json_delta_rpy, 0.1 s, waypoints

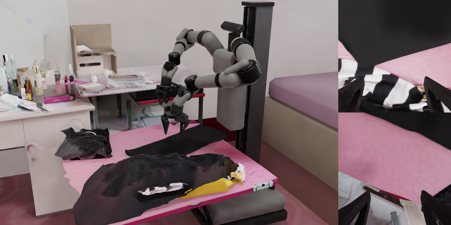R 324 -125 181, 17 10 -98, 69 70 19, 64. L 380 177 131, 17 7 -98, -99 0 -17, 75. Camera 955 1703 825, -32 -88 -34, -94 34 0

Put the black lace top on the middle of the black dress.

{"right": {"position": {"x": 13.2, "y": 21.8, "z": 30.0}, "rotation": {"roll": 3.7, "pitch": -1.9, "yaw": -8.1}, "grip": 0.62}, "left": {"position": {"x": 28.2, "y": -10.2, "z": 10.0}, "rotation": {"roll": 0.2, "pitch": -1.8, "yaw": -0.1}, "grip": 0.78}}
